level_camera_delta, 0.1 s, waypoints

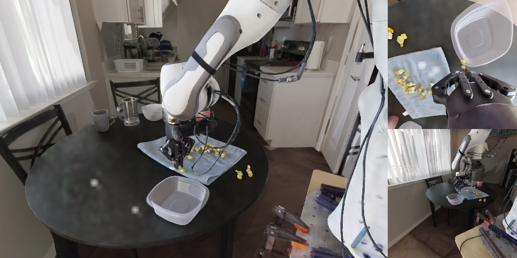R -55 415 624, 1 100 -1, -81 0 -59, 15. Camera 509, 0 41 91, 100 0 0

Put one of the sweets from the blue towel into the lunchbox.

R489488446502474500485
